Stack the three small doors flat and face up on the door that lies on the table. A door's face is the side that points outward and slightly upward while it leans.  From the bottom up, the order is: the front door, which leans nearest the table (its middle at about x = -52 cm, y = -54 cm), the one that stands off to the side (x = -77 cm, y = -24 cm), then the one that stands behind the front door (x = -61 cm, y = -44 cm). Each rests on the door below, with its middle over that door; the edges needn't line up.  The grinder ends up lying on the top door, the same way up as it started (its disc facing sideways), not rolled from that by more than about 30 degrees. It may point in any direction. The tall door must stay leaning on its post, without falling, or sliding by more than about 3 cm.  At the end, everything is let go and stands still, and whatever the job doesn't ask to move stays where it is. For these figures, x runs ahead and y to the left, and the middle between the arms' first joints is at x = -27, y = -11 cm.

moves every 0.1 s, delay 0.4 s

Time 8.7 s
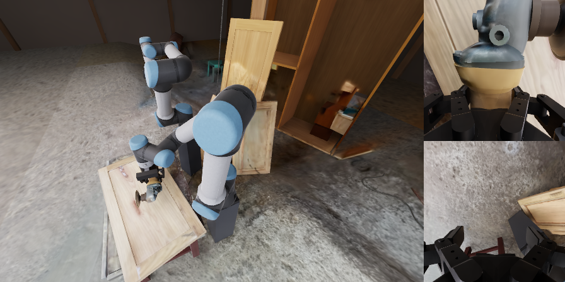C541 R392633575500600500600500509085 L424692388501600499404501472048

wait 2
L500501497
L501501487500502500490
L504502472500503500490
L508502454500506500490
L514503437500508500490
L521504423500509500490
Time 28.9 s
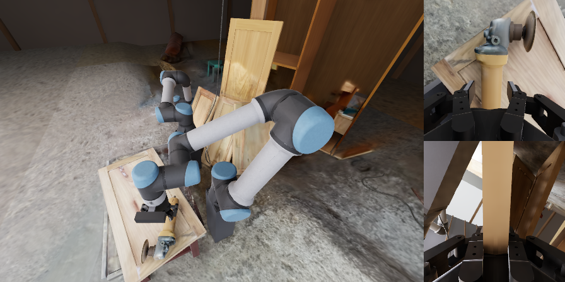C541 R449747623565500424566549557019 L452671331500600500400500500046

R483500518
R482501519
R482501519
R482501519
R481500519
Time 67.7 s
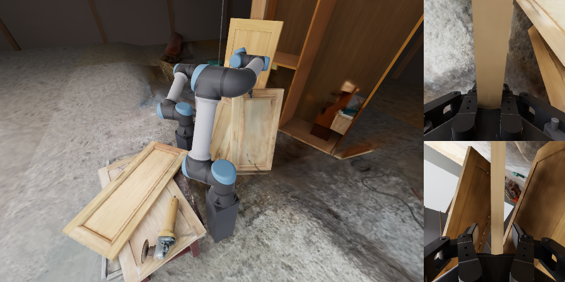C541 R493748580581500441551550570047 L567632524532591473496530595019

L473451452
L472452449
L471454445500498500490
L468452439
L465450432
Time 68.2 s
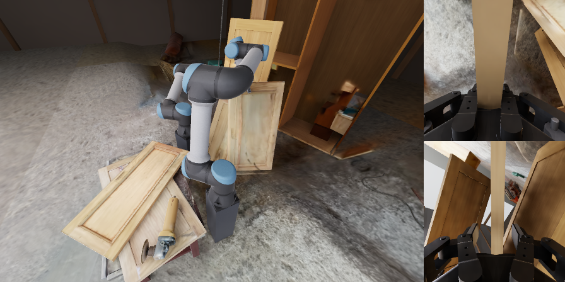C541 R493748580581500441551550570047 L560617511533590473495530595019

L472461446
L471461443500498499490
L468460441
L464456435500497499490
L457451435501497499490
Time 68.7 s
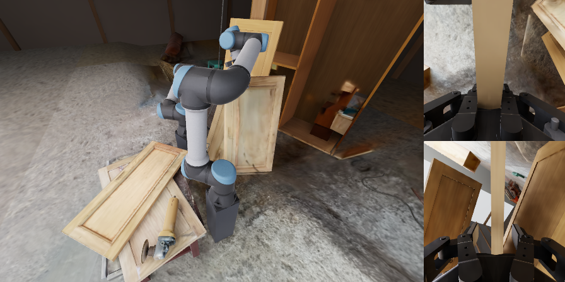C541 R493748580581500441551550570047 L551602493534590473494530595019

L465461450501497499490
L460459453502496499490
L455455458503495500490
L447449459504494500490
L442444458505493500490
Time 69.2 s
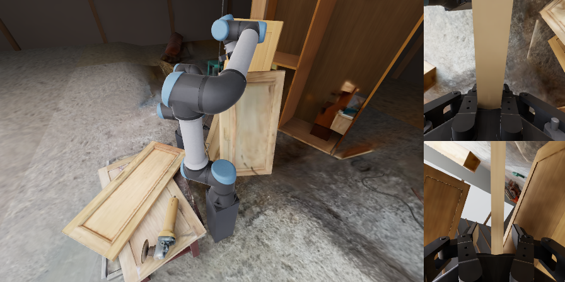C541 R493748580581500441551550570047 L542590477535590474492530595019

L453456468504495500490
L452455466505494500490
L452454462505494500490
L448451456505493501490
L447448447506492501490
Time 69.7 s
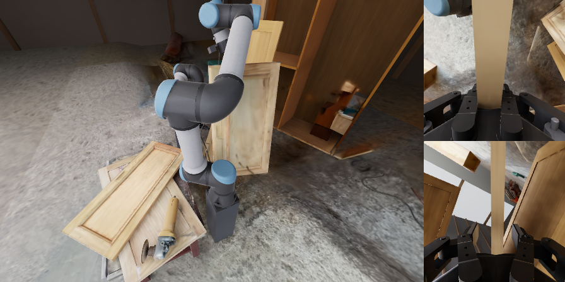C541 R493748580581500441551550570047 L527575463537591479487527595019

L459460457504494501490
L460460452504494501490
L462460448505493502490
L460456440505491503490
L457452436506488507490
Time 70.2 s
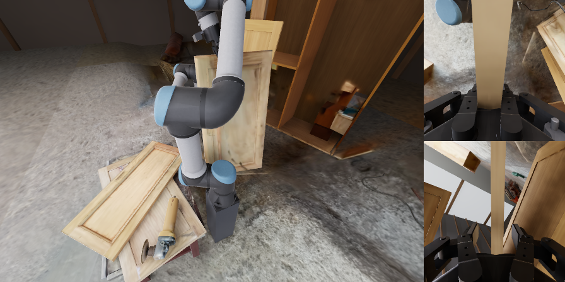C541 R493748580581500441551550570047 L514562453537592485481523596019

L467463449505489507490
L466462449505487510490
L465462453505484513490
L462460453505480515490
L460460455506478517490
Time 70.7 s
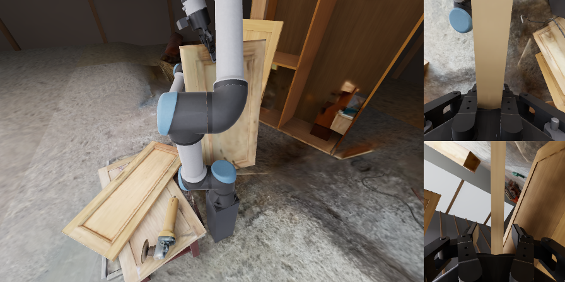C541 R493748580581500441551550570047 L502549437536593493473518595019

L460462458506477517490
L463466462506477517490
L465469465506478515490
L469473468506480514490
L472476470506481512490
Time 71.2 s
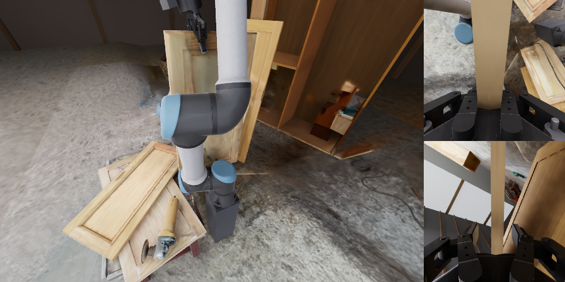C541 R493748580581500441551550570047 L491537423524597503455508589019

L479483479505486509490
L485489486503491506490
L491494493502495504490
L494497497501497502490
L496499500
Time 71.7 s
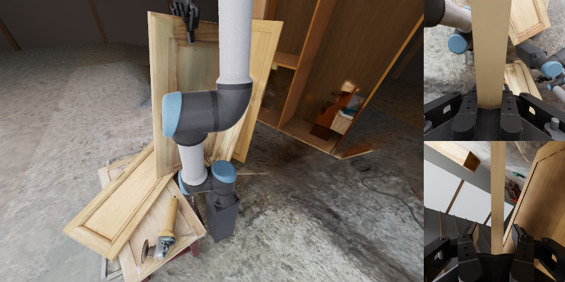C541 R493748580581500441551550570047 L482528412507599513437494577019

L497500501
L497500502
L498500502
L499500502
hold
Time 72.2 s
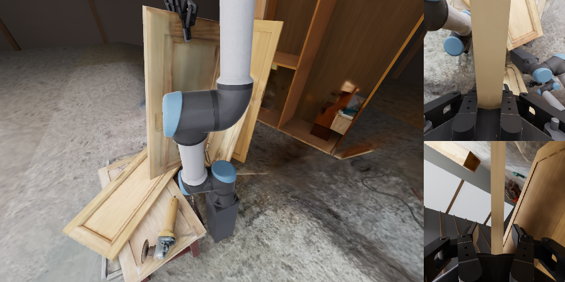C541 R493748580581500441551550570047 L479526409503599516432490573019

hold
hold
hold
hold
L500501501500499500490
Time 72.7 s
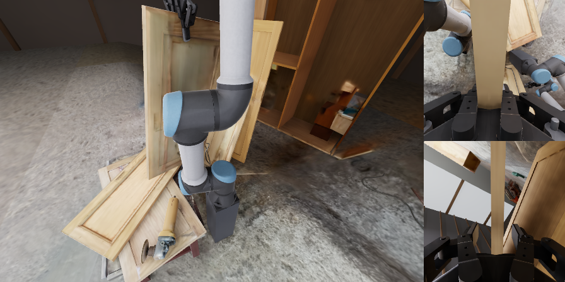C541 R493748580581500441551550570047 L479526410502599516432490573019

L498501504500495499490
L494502509501488498490
L489502515503479497490
L483504520504469495490
L476505525505460494490
L469508528506453492490
L461510529507447491490
L453513529508442490490
L445516526510438489490
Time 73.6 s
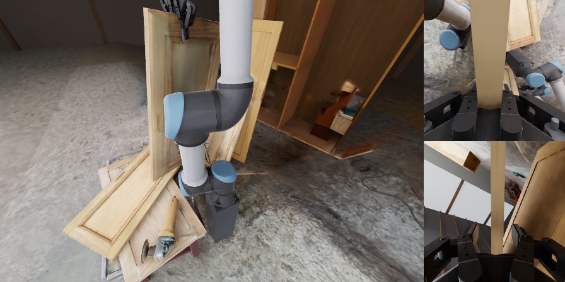C541 R493748580581500441551550570047 L477526414502598517421491561019

L439519522511435488490
L433522516511433488490
L430524510512433487490
L428526502512434487490
L428527496513437488490
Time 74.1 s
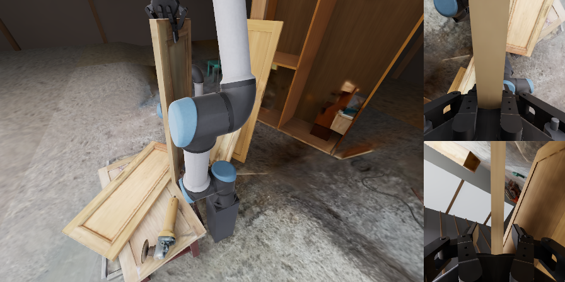C541 R493748580581500441551550570047 L464530423499597525401497510019

L431527489513441488490
L436526484513445490490
L443524481512451491490
L451521480511458492490
L461516481509466494490
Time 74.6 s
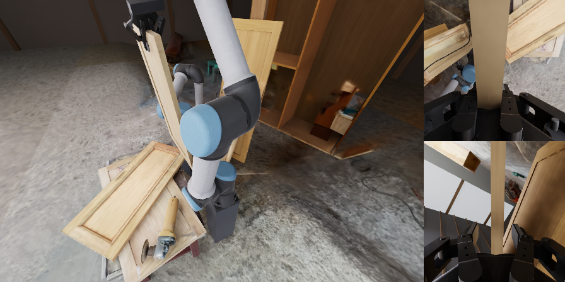C541 R493748580581500441551550570047 L443538427492594533418512445019

L473511485507476496490
L484505489505485497490
L492501493504491499490
L497498495503495500490
L500497497502498500490
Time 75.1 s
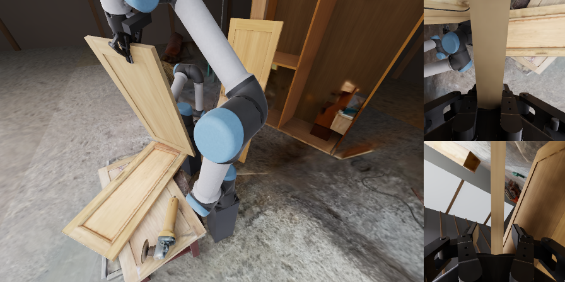C541 R493748580581500441551550570047 L426546422484592537455526415019

L501496497
L501496498
L501497498
L501497499
L501498500
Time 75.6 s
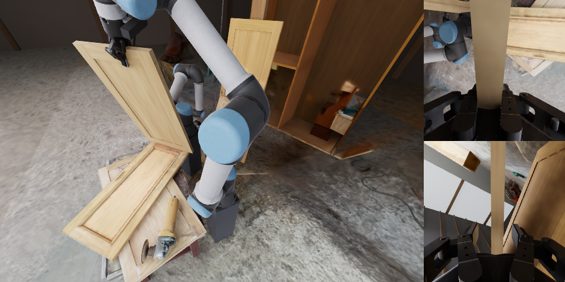C541 R493748580581500441551550570047 L423548421482591537464529411019

hold
hold
hold
hold
hold
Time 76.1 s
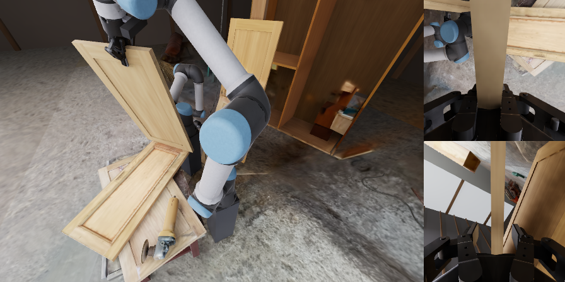C541 R493748580581500441551550570047 L423547420481590538464530412019

L499506497
L497510494501499499490
L496515491502499499490
L495518489503499498490
L495519489503499498490
L494518487504499498490
L494516484504499498490
L493515482504499498490
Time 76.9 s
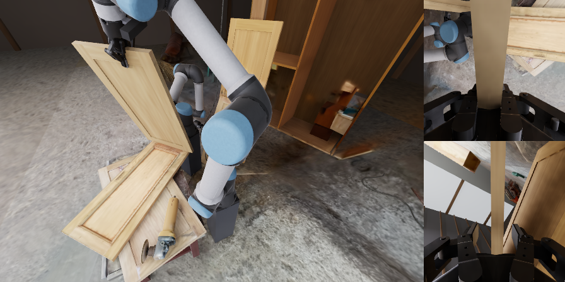C541 R493748580581500441551550570047 L423548419481590539464531412019

L492514481504500498490
L492514481504500498490
L492513480504500498490
L491512479504500498490
L491512479504500498490
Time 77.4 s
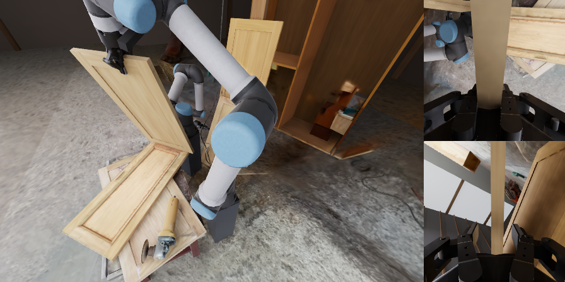C541 R493748580581500441551550570047 L421553415483589542466535413019

L491511479504500498490
L490512479504499498490
L490512479504499498490
L490512479504499498490
L489512479504500498490
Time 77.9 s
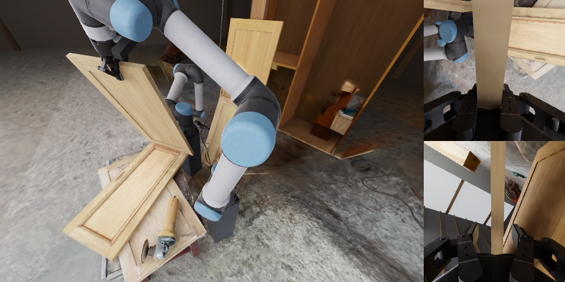C541 R493748580581500441551550570047 L419556408484587546466539414019

L491510484503500498490
L491510484503500498490
L492511484503500497490
L492512482504500497490
L491514481504500497490
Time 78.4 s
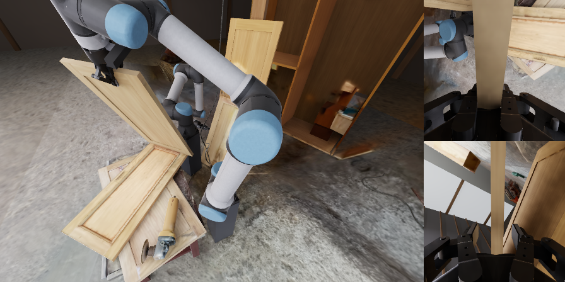C541 R493748580581500441551550570047 L416559402485586549466542416019

L493512484504500497490
L492512484504499497490
L492513483504499497490
L492513482504499497490
L491514481504500497490
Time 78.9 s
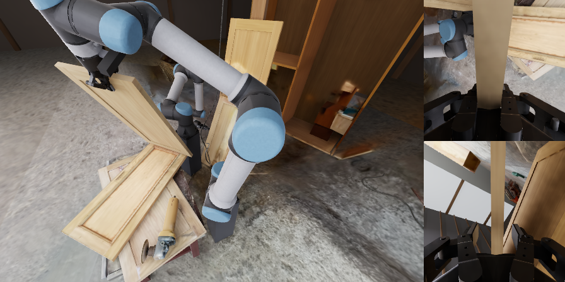C541 R493748580581500441551550570047 L414561397486584552467545417020

L493512484504500497490
L492513483503500497519
L492513483503501498519
L491514482502501498519
L491514481503501498519
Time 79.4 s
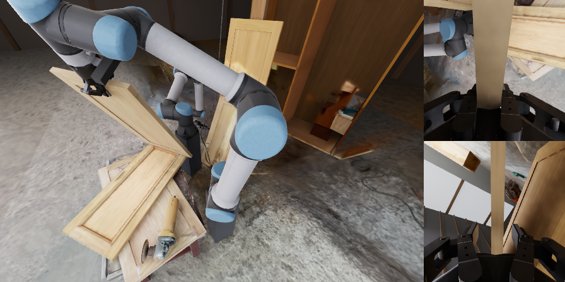C541 R493748580581500441551550570047 L412563392487583555467548419020

L491515480503500498519
L491516479503500497505
L491516478504500496500
L491517478504500496500
L490517478504500496500
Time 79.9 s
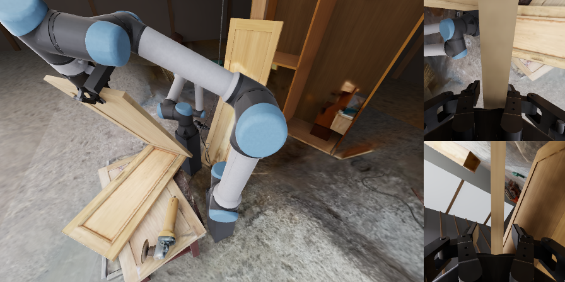C541 R493748580581500441551550570047 L409566387488581557467551421039

L490517478504500496500
L491517478504500496500
L491518479504500496500
L491519479504500496500
L492519480504500495500
